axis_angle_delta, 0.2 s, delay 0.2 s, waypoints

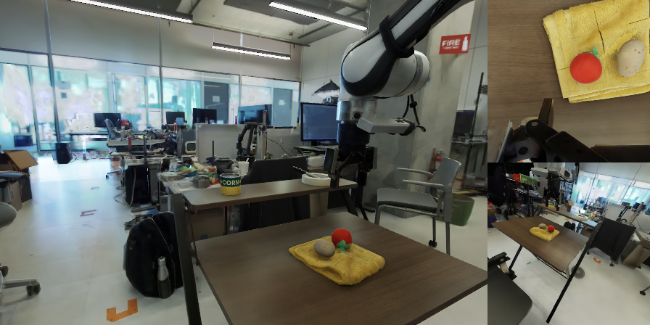R 713 22 187, 0 0 -100, 0 100 0, 90. Camera 262 514 355, 90 -40 -17, -40 -92 2

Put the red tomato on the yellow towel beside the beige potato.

done
